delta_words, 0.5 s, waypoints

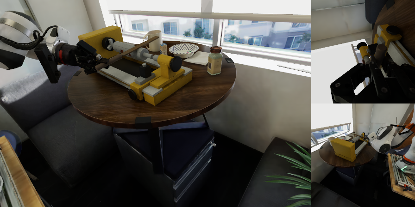R -204 236 568, 94 23 -24, -18 96 23, 20. Camera 370, -7 60 79, 99 11 0

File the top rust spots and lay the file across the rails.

R right 49 down 1 away 52 tipnear 2 tipleft 1 close 20
